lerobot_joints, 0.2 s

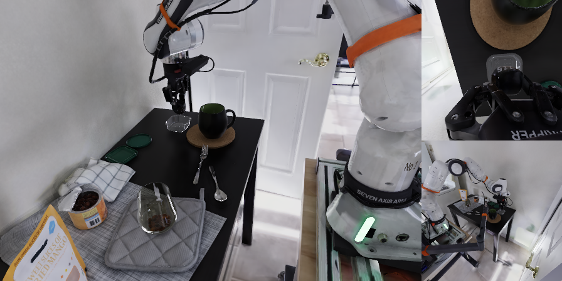R joints -23 38 -8 -96 5 135 -26, 598 -344 102, 1 -4 -100, 12 99 -4, 48. Camera 168 501 541, 29 -79 -54, -95 -32 -4
{"j1.pos": -22.6, "j2.pos": 37.7, "j3.pos": -8.1, "j4.pos": -95.6, "j5.pos": 4.6, "j6.pos": 135.2, "j7.pos": -25.7, "grip.pos": 57}

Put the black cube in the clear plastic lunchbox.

{"j1.pos": -24.1, "j2.pos": 40.8, "j3.pos": -6.7, "j4.pos": -91.5, "j5.pos": 6.1, "j6.pos": 132.7, "j7.pos": -27.8, "grip.pos": 10}
